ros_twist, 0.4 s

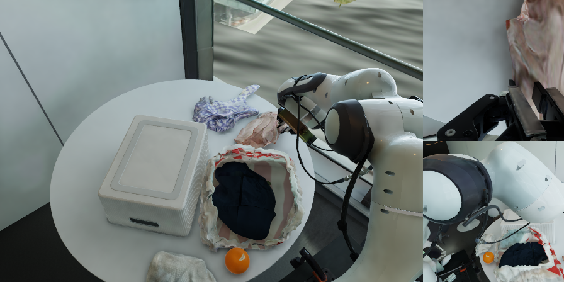R 652 -345 54, 40 14 -90, 86 29 43, 24. Camera 60 336 969, 56 -33 -76, -51 -86 0

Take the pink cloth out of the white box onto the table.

twist: {linear: {x: -0.005, y: -0.001, z: -0.031}, angular: {x: 0.00, y: 0.01, z: 0.00}}
gripper: {position: 0.000}
